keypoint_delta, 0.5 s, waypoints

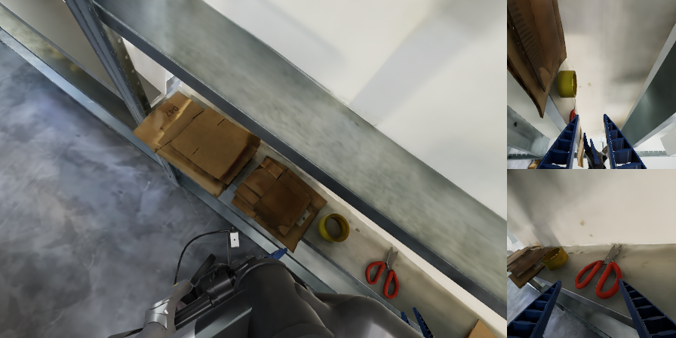R 586 661 -172, -12 21 97, 90 43 1, 75. L 193 634 0, 87 0 49, 0 -100 0, 32. Camera 735, 17 92 35, 98 -18 0

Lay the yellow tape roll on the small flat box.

R427505653408550426447486520 L500500500500496500500505500
